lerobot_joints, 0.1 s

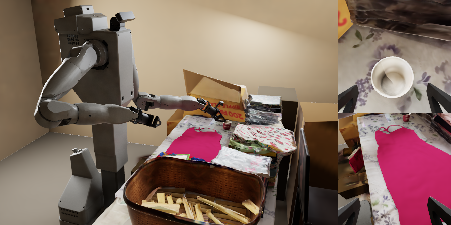R joints -13 -68 55 131 -39 -15 14, 336 -52 270, 25 84 -48, 96 -28 0, 81. L joints 8 11 29 -71 0 28 9, 608 625 84, 74 35 -57, 42 -91 -1, 84. Camera 1041 -1637 961, -34 88 -34, 93 36 0
{"right_j1.pos": -12.6, "right_j2.pos": -67.9, "right_j3.pos": 54.9, "right_j4.pos": 130.6, "right_j5.pos": -39.1, "right_j6.pos": -15.0, "right_j7.pos": 13.5, "right_grip.pos": 90, "left_j1.pos": 8.2, "left_j2.pos": 11.1, "left_j3.pos": 29.4, "left_j4.pos": -71.1, "left_j5.pos": -0.1, "left_j6.pos": 28.4, "left_j7.pos": 8.7, "left_grip.pos": 93}

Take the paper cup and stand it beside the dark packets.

{"right_j1.pos": -12.6, "right_j2.pos": -67.9, "right_j3.pos": 54.9, "right_j4.pos": 130.6, "right_j5.pos": -39.1, "right_j6.pos": -15.0, "right_j7.pos": 13.5, "right_grip.pos": 91, "left_j1.pos": 3.5, "left_j2.pos": 9.1, "left_j3.pos": 30.4, "left_j4.pos": -81.1, "left_j5.pos": 0.6, "left_j6.pos": 33.5, "left_j7.pos": 9.2, "left_grip.pos": 94}
